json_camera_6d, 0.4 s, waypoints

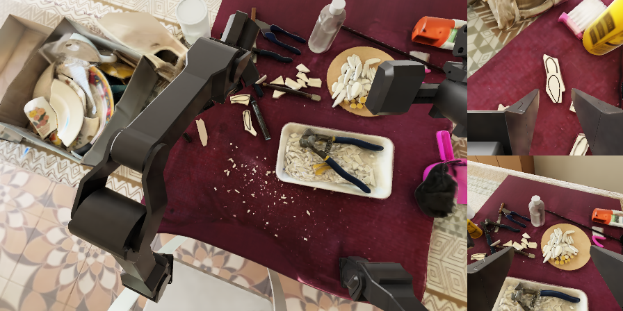R 267 -125 328, 3 -63 78, 100 -1 -4, 86. L -44 -162 578, -15 -13 98, 86 -51 6, 36. Camera 587, -4 -19 -98
{"right": {"position": [0.267, -0.125, 0.328], "rotation": [-0.033, -0.777, -0.629, 0.999, -0.006, -0.045], "gripper": 0.086}, "left": {"position": [-0.044, -0.162, 0.578], "rotation": [-0.495, -0.848, -0.188, 0.856, -0.513, 0.061], "gripper": 0.036}}

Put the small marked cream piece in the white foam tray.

{"right": {"position": [0.267, -0.125, 0.328], "rotation": [-0.033, -0.777, -0.629, 0.999, -0.006, -0.045], "gripper": 0.086}, "left": {"position": [-0.043, -0.157, 0.611], "rotation": [-0.505, -0.841, -0.191, 0.850, -0.524, 0.060], "gripper": 0.036}}
